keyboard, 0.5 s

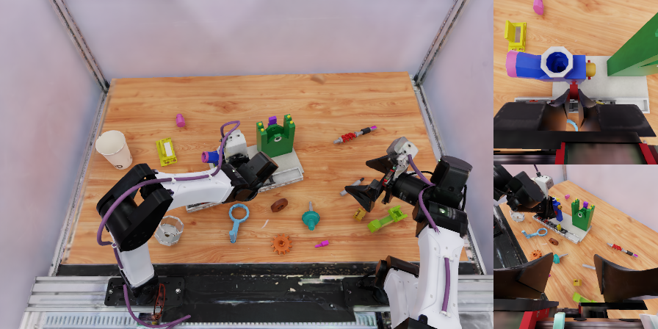R 243 740 406, -74 21 64, 65 0 76, 85. L -71 881 506, -24 55 80, 96 1 29, 15. Camera 955, -3 86 51, 100 4 0

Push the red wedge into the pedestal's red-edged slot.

L> d1 f1 s1 k1 z13
